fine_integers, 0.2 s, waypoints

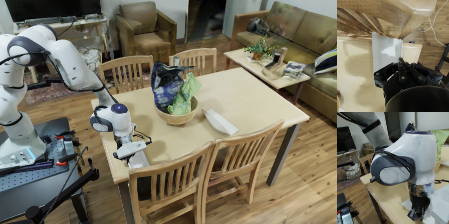R 432 -249 43, 0 0 -100, -100 -3 0, 2. Camera 267 -1071 1010, 34 71 -62, 90 -43 0
43167,-24875,4295,-22565,21848,-10,153

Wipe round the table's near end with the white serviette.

43630,-25332,3890,-22558,21863,149,0
